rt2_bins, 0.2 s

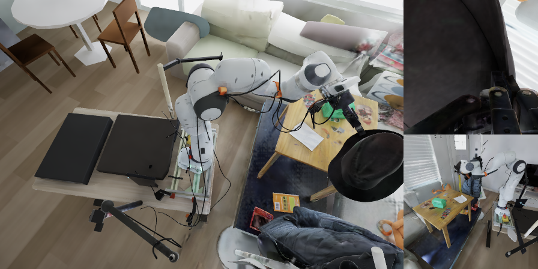R 612 -2 870, 60 -72 -34, 48 67 -57, 4. Camera 68 -441 1499, -7 47 -88, 99 15 0

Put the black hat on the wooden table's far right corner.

0 138 138 112 120 139 142 254
